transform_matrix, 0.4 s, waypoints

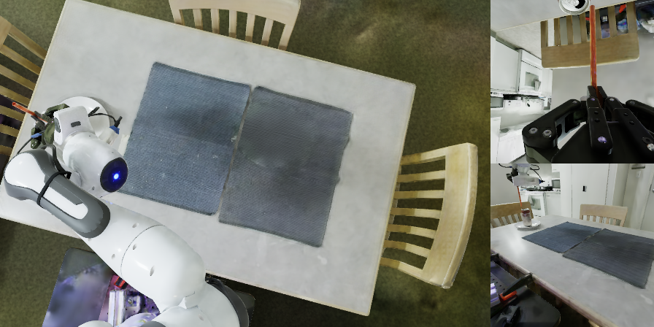R 511 357 294, 28 82 -50, -94 33 0, 7. Camera 391 -190 1253, 14 3 -99, 26 -97 1
matrix: -0.162 -0.945 0.285 0.511 -0.475 0.327 0.817 0.357 -0.865 -0.003 -0.502 0.294; gripper: 0.007

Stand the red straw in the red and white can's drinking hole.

matrix: -0.167 -0.941 0.295 0.530 -0.469 0.339 0.816 0.376 -0.867 -0.002 -0.498 0.278; gripper: 0.000
